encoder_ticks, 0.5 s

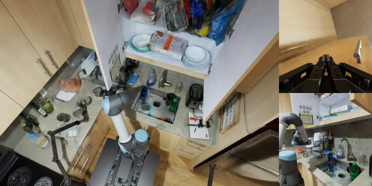R joints -137 -57 107 -295 -104 -118, 306 394 760, 45 10 89, -87 -19 46, 1. Camera -444 -110 1876, 52 15 -84, 28 -96 0
495,1397,3260,-1309,867,702,1

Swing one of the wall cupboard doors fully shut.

363,1295,3440,-1324,931,865,0
